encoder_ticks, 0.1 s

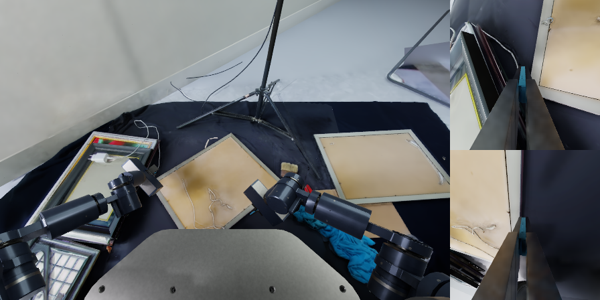R joints 128 -96 21 49 43 -58 -83, 463 -118 56, 6 28 -96, -72 -65 -23, 0. L joints -106 -83 144 -56 16 40 -20, 638 312 61, 57 -3 -82, -60 -69 -40, 0. Torso joints 18. Base. Camera 152 -1 904, 59 -1 -81, 0 -100 1
3506,955,2288,2605,2534,1384,1100,0,838,1100,3687,1406,2230,2500,1826,0,18,0,0,2048

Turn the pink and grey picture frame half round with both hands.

3498,948,2295,2578,2547,1406,1102,0,834,1094,3683,1460,2262,2446,1822,0,18,0,0,2048
